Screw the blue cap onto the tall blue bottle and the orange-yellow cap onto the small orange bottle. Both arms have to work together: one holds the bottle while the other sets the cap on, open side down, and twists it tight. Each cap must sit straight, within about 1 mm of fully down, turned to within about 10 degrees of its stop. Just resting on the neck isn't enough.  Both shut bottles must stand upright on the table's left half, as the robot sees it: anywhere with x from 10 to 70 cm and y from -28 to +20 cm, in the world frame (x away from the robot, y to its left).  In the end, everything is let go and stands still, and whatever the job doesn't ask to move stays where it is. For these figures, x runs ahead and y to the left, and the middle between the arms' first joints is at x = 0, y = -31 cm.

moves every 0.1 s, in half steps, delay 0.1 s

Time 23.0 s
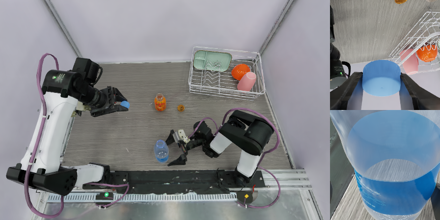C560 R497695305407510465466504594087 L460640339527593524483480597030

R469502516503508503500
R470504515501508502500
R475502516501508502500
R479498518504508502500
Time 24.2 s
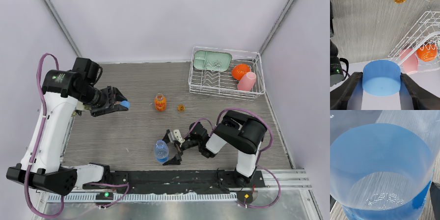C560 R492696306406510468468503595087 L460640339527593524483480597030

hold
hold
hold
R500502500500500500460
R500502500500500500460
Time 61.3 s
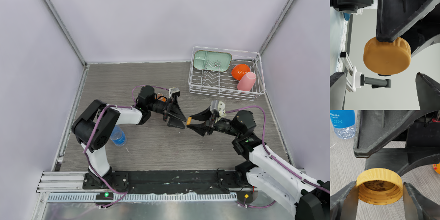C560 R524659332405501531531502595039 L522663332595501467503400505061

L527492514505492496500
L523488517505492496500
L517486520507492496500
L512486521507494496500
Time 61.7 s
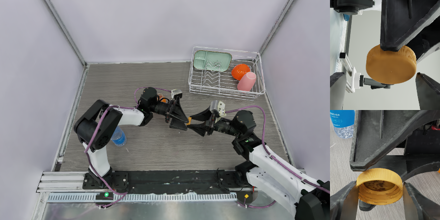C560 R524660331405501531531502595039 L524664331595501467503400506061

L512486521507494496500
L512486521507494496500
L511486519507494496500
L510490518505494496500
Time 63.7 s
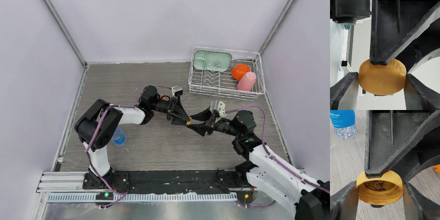C560 R524659332405501531531502595039 L526662334596500471501400503039

L499500498498500501490
R500500500500500500514
R500500500500500500514
R500500500500500500512
hold
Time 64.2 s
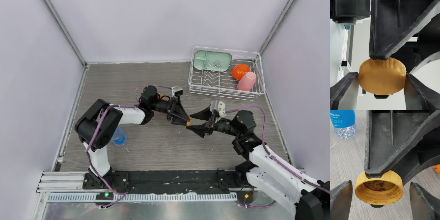C560 R524659332405501531531502595052 L526662334596500471501400503039

hold
hold
hold
R526504496500502500535 L472498513498498504490
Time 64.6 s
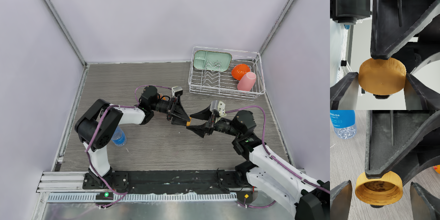C560 R524659332405501531531502595052 L526662334596501471502400504039

R553508492500504500535 L447496527495494507490
R552508490500504500525 L447494521497496505490
R516528510497510497500 L447490524494490508490
R476548531493514498500 L456490519491490511490
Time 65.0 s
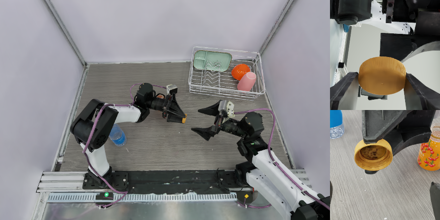C560 R531657332407498536537498593086 L519661340597503477505400508039

R461562549490520498500 L459492517486490514490
R459560569496534498500 L457494523483486517490
R461536578508544501500 L455494533481482521490
R461512575517544504500 L462494532483482520490
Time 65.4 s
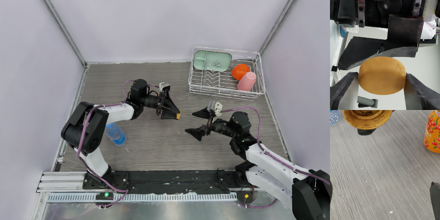C560 R523671338410508542543508590087 L513661343598509483512402517039

R463510576519548507500 L464488538481480521490
R465512579519554507500 L463484542484478521490
R470502570521548509500 L467484538487480519490
R466498568522552510500 L463482542486478520490
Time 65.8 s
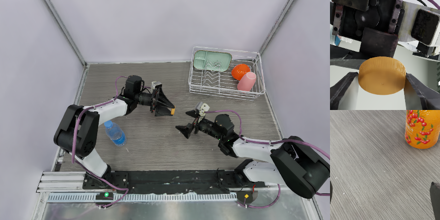C560 R516681344418513555556506583087 L508660348598517491519406529039

R463484574524556513500 L460482542483478523490
R465470567526548515500 L467484536484482519490
R465478564523552515500 L460482539484478521490
R468484564521558516500 L457482539483478523490
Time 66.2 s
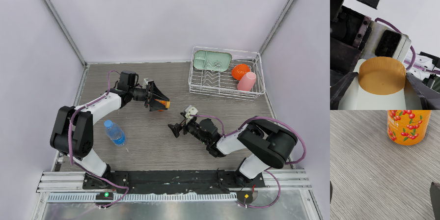C560 R510689352432513572573501569087 L502660356596528501525413542039

R470480552520548514500 L466482531486482517490
R468498546516550513500 L460478536486480520490
R473502549515554511500 L459482538481478521490
R475494542513546512500 L465482530484482519490
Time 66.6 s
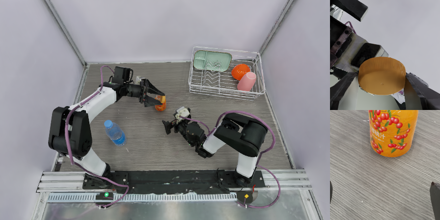C560 R504693357446509583584498555087 L497658361593537508528419552039

R471510537511548509500 L460484539483480520490
R474516538509552508500 L456492540478478524490
R476510534509544508500 L466494531481484518490
R476524528507544505500 L461500541478480521490
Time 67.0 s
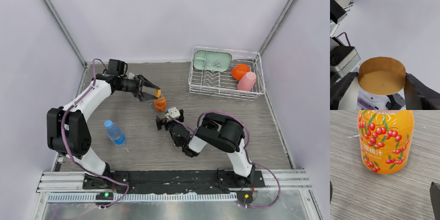C560 R495697364466504594594498534087 L490653368587547516528427562039

R482530526505546503500 L457506542471478525490
R485520523505538503500 L450504553466472528490
R494514508503524500500 L441500558465468530490
R510504497500514497500 L440502553463466531490
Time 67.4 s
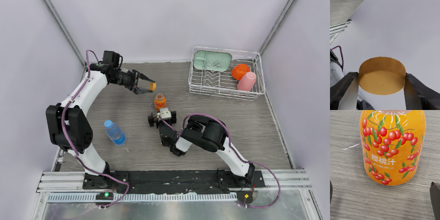C560 R492701368480502598598499520087 L484652374580557520529435570039

R510498497502510499500 L442504549461466531490
R505498496 L456510532467476523490
R502498496 L461512525468476522490
R497498497 L464514520469478519490
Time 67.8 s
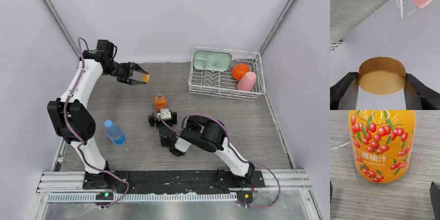C560 R494701368485502599599498515087 L476651382567570523525449582039

R495498497 L465508524473478518490
R495498497 L470506523478482514490
L472510516479486512490
L476510512481488511490
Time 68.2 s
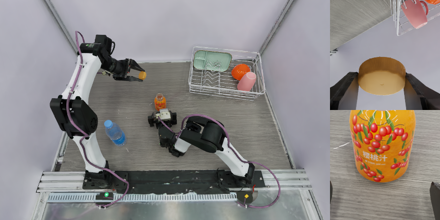C560 R493701367486501599599498514087 L472650386560577522521458588039

L479508512484488509490
L481508511484488509490
L481508511485488507490
L482506516485490507490
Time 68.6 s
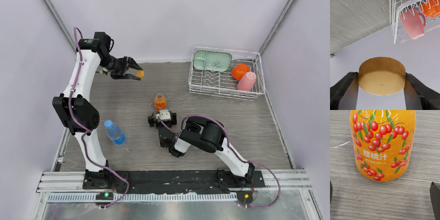C560 R493701367486501599599498514087 L469650388555581521519463591039

L483508511487490506490
L488510508488492505490
L492512499488494502490
L494508500491496502490
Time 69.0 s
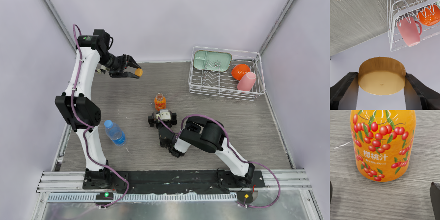C560 R493701367486501599599498514087 L468650389552583520517467593039

L497506503494498500490
L497506505
L498508504
L497506503
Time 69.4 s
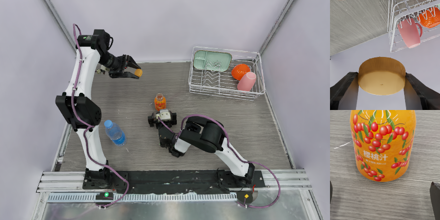C560 R493701367486501599599498514087 L468651389552583519516469594039

hold
hold
L503496500
hold
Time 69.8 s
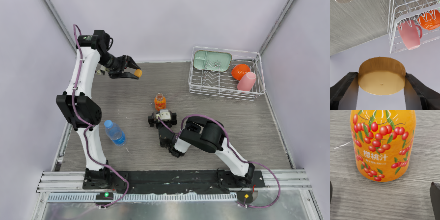C560 R493701367486501599599498514087 L467651390552583519516469594039

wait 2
R497506521
R495512541
R495516556
R502520561
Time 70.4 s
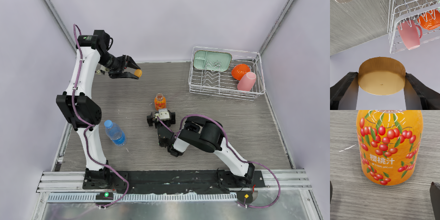C560 R491701369485500599599500515087 L467651390552583519516469594039

R505522556
R502520540
R499520530496496495500
R501518526496498495500
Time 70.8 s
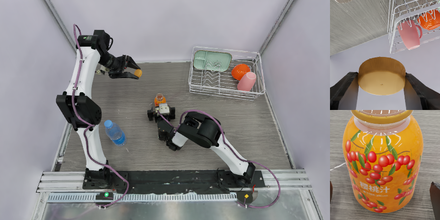C560 R491703378487500599599500513087 L467651390552583519516469594039

R502516524496498495500
R502516524496500495500
R506518526496500495500
R506518526496500495500
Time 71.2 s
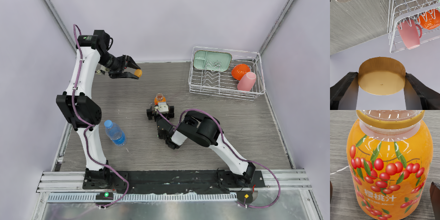C560 R490704380485500599599500515087 L467651390552583518516469594039

R507518523496500495500
R506514516
R508512512
R506510508
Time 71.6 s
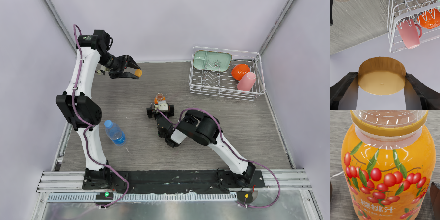C560 R490705382485500599599500515087 L467651390552583519516469594039

R506510508
R506510508
R508510509
R506508508
R507506505
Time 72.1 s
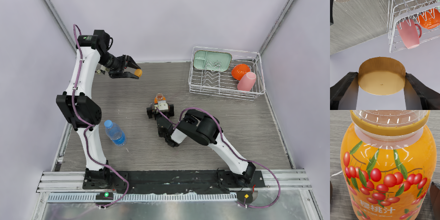C560 R491705382485501599599498515087 L467651390552583519516469594039

R503504503
hold
hold
hold
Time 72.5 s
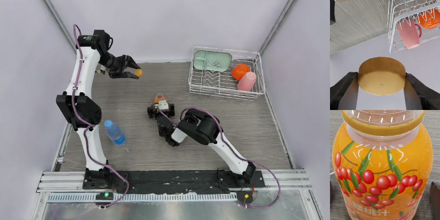C560 R491706383485502599599498515087 L467651390552583519516469594039

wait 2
R500498500500500500460
R500500500500500500460
R500500500500500500468
R500498500500500500487
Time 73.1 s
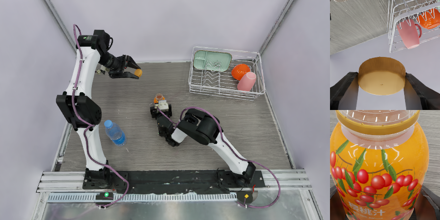C560 R491706383485502599599498515057 L467651390552583519516469594039

R500498500500500500487
R500498500500500500487
R496478495500502500490 L507520484493494511490
R494458492500504500490 L514540467488490523490
R482452476500516500490 L518558453483482536490
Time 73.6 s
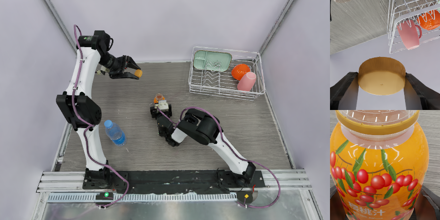C560 R491706383485502599599498515057 L467655388550585515514475596039

R472448461500526500490 L524552448485480544490
R469448461503524503490 L514528467496484535490
R464456449504528505490 L505532472495480538490
R474472448503536503490 L501544470492478541490
